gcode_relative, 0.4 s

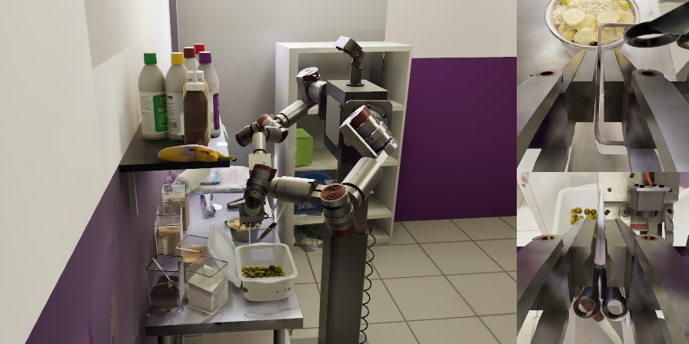R 344 262 230, 6 86 -51, 100 -7 0, 7. L 383 240 127, -3 -77 -63, -100 0 4, 5. Camera 515 1775 891, -10 -93 -34, -99 11 0

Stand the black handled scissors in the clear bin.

T1 G91 G1 X-1.6 Y-4.5 Z-72.0 A0.3 B-0.4 C0.4 S0.0
T2 G91 G1 X0.5 Y0.3 Z-0.1 A0.0 B0.0 C0.0 S0.0
